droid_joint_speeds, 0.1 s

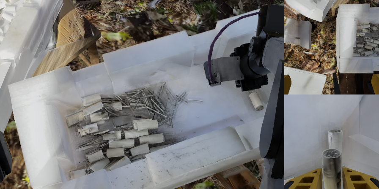R joints -30 125 81 -29 -10 -111, 410 -355 51, 33 1 -94, 93 -13 33, 20. L joints 13 78 98 -83 7 11, 279 193 377, 47 -1 -88, 0 -100 2, 93. Camera 67 8 887, 40 -14 -91, -33 -94 0

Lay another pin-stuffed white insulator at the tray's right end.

[0.00, 0.00, 0.02, -0.03, -0.02, 0.00, 0.90, 0.00, 0.00, 0.00, 0.00, 0.00, 0.00, 0.00]
